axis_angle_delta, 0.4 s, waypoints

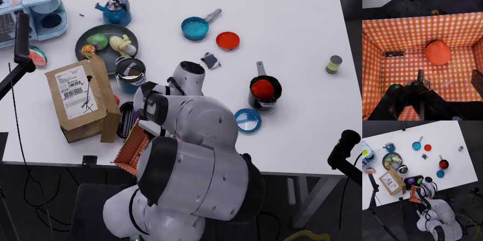R 250 21 114, -24 28 -93, 49 86 13, 69. Camera -352 -80 1293, 52 3 -86, 5 -100 0

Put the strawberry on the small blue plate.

position: -0.2 0.3 -0.7; rotation: 0.71 -0.69 0.10 0.6; gripper: 6.8
